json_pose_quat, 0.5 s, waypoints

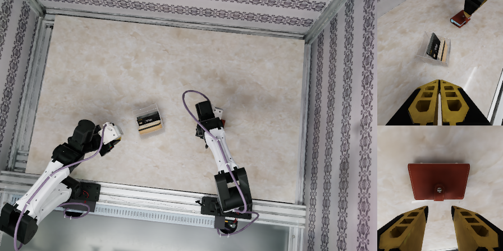R 284 -204 51, 9 -4 -99, -16 -99 2, 40. L 224 142 124, 41 -58 -71, -82 -58 0, 0. Camera 55 -150 1451, 18 2 -98, 11 -99 0
{"right": {"position": [0.284, -0.204, 0.051], "rotation": [0.015, 0.996, -0.078, 0.048], "gripper": 0.040}, "left": {"position": [0.224, 0.142, 0.124], "rotation": [0.176, 0.820, -0.425, 0.339], "gripper": 0.000}}

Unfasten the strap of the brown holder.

{"right": {"position": [0.294, -0.205, 0.032], "rotation": [0.010, 0.995, -0.074, 0.060]}, "left": {"rotation": [0.176, 0.821, -0.425, 0.340]}}
